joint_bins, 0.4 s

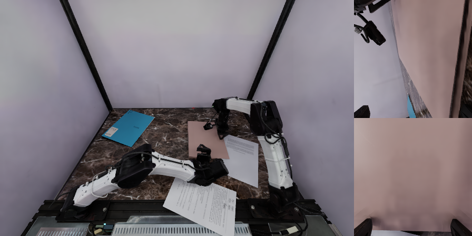R joints 19 136 111 -67 3 -71, 435 -282 22, -2 -5 -100, 100 -5 -2, 86. L joints -80 149 113 -18 -67 44, 256 -122 55, 94 -5 -34, -33 12 -94, 96. Camera -165 3 675, 76 0 -65, 0 -100 -1

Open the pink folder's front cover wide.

128 135 123 131 128 128 228 128 128 128 128 128 128 255
